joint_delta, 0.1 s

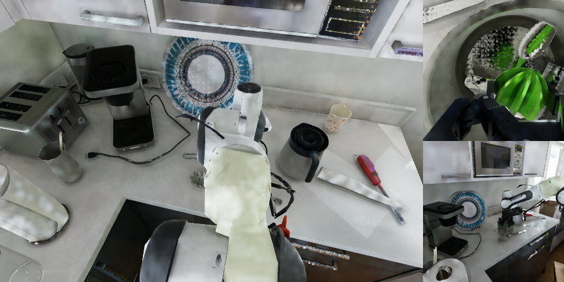R joints -31 26 7 -92 -3 119 21, 612 -299 63, 0 -1 -100, 71 70 -1, 58. Camera 132 -73 798, 62 -15 -77, -23 -97 0

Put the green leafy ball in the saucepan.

R500500500500500499500465
